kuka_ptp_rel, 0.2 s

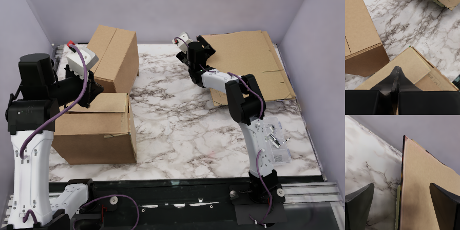R joints 23 137 98 22 29 -40, 624 -150 102, 96 -12 -25, 10 -69 71, 88. L joints 1 57 79 -53 37 19, 247 220 346, 69 -59 -42, -65 -76 0, 0. Camera -193 53 933, 50 -6 -86, -5 -100 4

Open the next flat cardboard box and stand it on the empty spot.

R: PTP_REL {A1 0.00, A2 -0.02, A3 0.10, A4 -0.13, A5 0.02, A6 0.01}
R: GRIP(88.8)
L: PTP_REL {A1 0.00, A2 -0.02, A3 0.00, A4 0.00, A5 0.11, A6 -0.01}
